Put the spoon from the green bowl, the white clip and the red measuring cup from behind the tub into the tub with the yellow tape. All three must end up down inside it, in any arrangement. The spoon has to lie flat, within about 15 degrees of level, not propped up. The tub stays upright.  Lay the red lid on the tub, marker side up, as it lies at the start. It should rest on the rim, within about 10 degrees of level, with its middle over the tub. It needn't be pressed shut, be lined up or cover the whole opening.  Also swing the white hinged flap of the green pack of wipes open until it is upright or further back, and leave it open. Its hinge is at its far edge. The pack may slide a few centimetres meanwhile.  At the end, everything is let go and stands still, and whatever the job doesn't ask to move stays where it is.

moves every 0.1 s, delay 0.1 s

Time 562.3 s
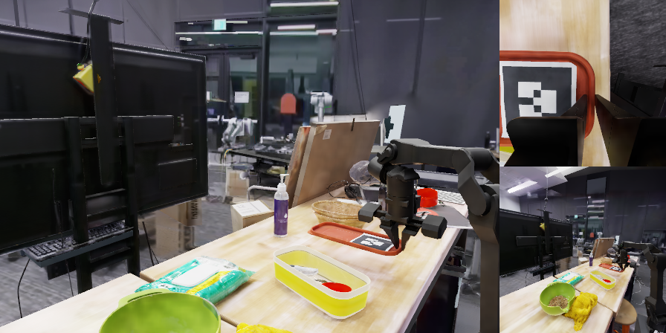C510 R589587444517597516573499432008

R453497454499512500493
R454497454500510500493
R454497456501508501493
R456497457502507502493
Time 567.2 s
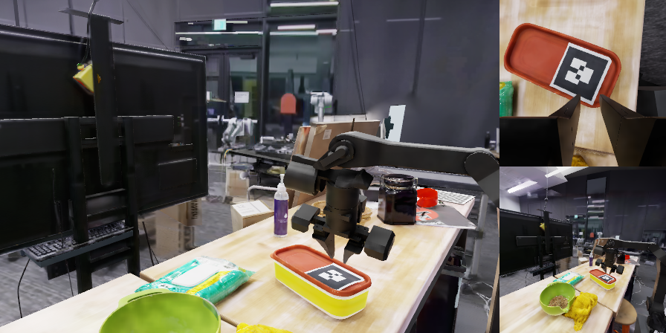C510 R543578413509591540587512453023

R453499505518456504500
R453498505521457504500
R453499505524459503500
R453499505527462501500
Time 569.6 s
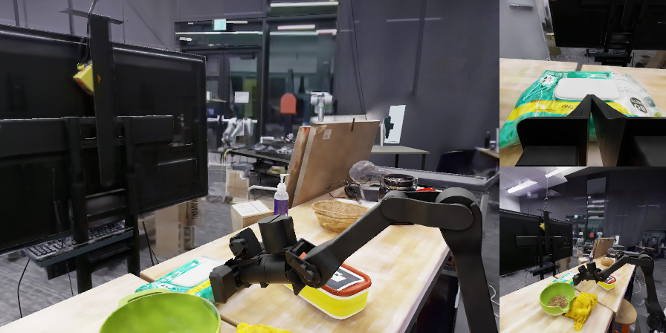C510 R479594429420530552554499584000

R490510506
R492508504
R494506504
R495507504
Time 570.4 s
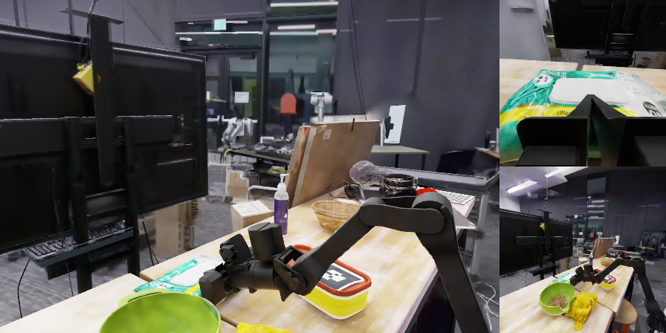C510 R474597431419528552553499584000

R500504500
R500503500
R500503500
R501503500
R500500500
R500497500
R497497501
R494496503
R494496504
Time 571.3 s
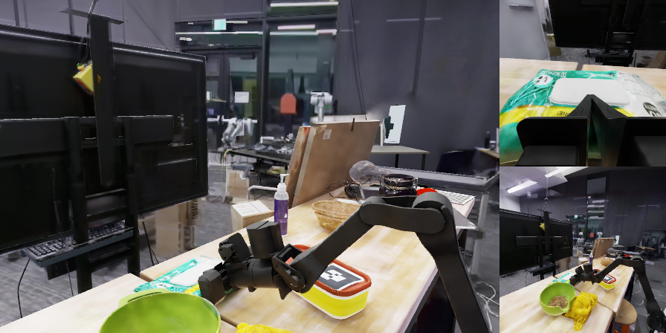C510 R473597432419529551553499585000

R495495503
R496493502
R496492502
R496490502
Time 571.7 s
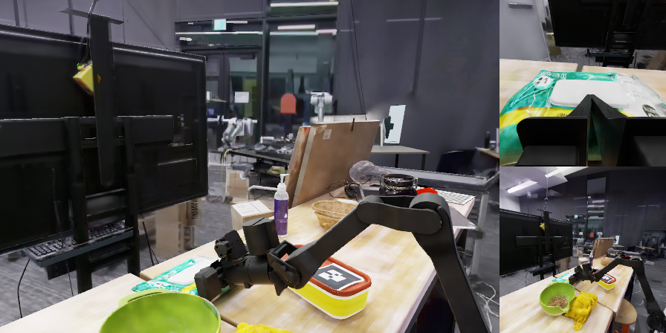C510 R472596433420530551553499584000

R496490502
R501494499
R505498497
R504504497
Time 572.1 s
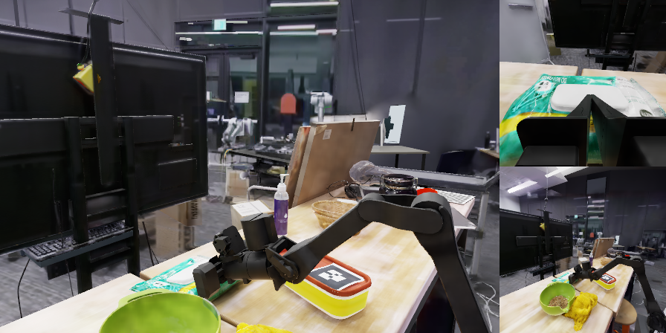C510 R471594433420530551553499584000

R501506499
R496503502
R493501504
R493495504
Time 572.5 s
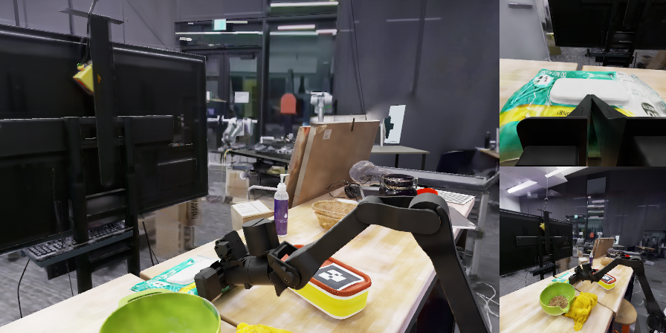C510 R471597433419530551553499584000

R494491504
R494487504
R495485504
R494486504
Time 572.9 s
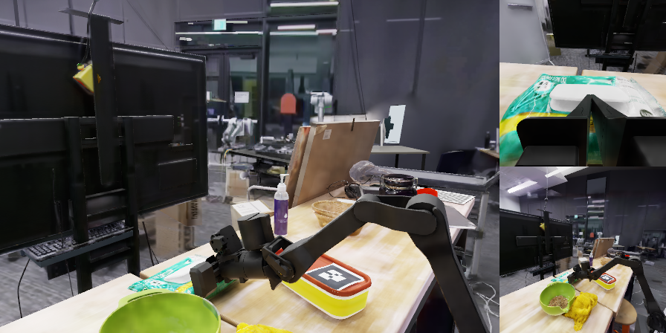C510 R469594435420530551554499584000

R493485505
R490485505
R489487507
R487490509
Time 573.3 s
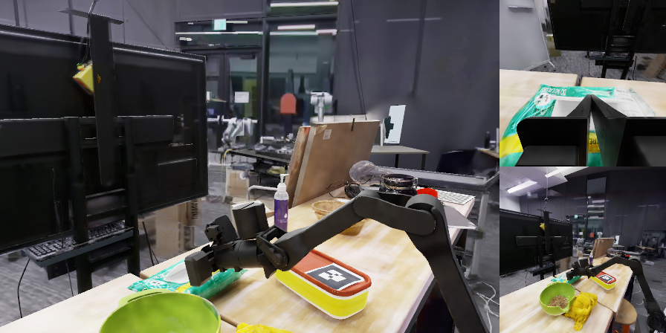C510 R466588437419529551554499584000

R485494510
R481499511
R479502514
R479503514
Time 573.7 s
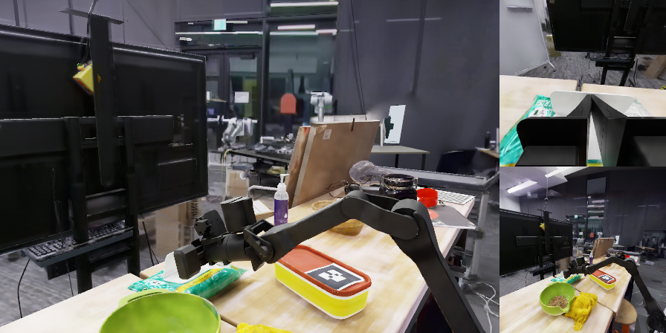C510 R459588441419530551553499584000

R480505513
R489502507
R497500502
R499498500
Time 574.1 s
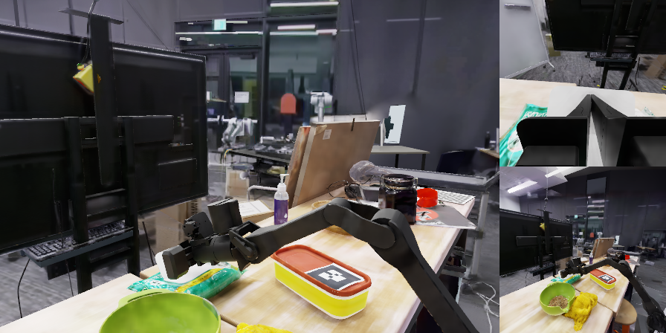C510 R453590445420530551554499584000

R499498500
R500496500
R500497499
hold
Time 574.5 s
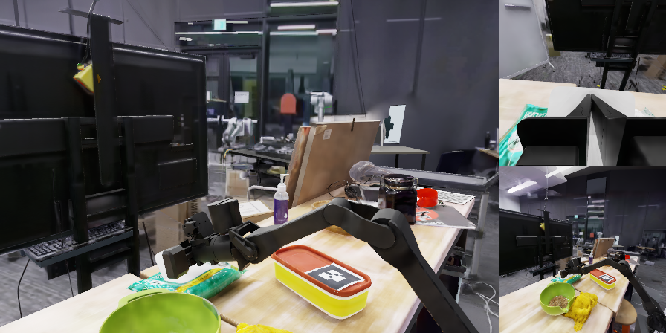C510 R453590445420530551553499584000

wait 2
R507497495500501501540
R516495490500500501540
R527490483500500500540
R534487478499501499539
R537476475496505494521
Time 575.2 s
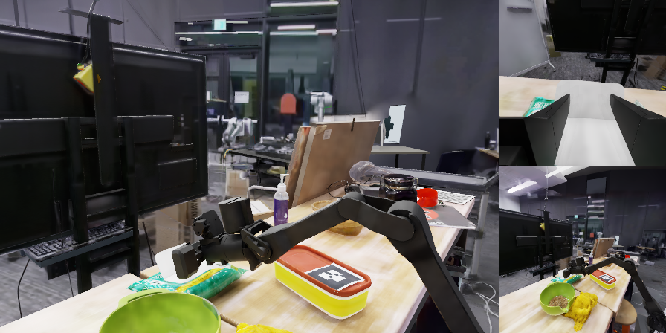C510 R461587440419530551554499584055

R538469475492508490509
R535468478491508489500
R531473481492507491500
R523479487495506494500
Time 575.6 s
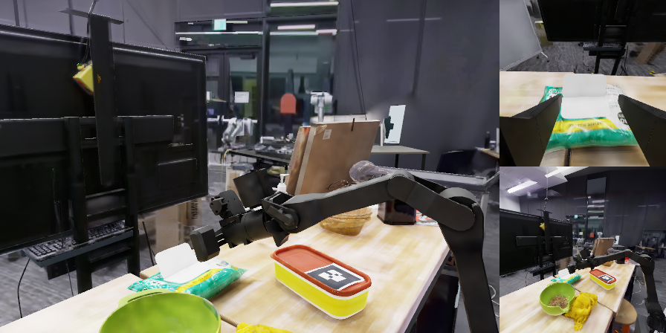C510 R475575430429544555561500579070

R517484490497504495500
R508492495498502498500
R503498499
hold
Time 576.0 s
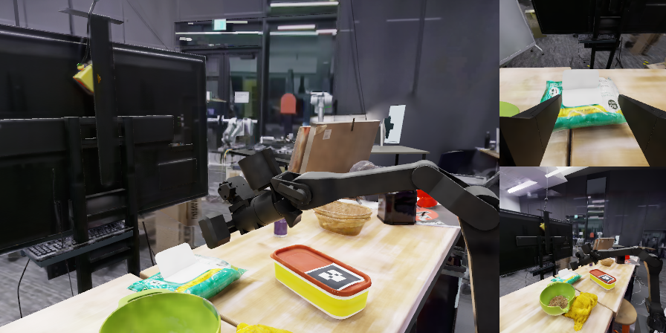C510 R481569427434550556564499576070

hold
hold
hold
hold
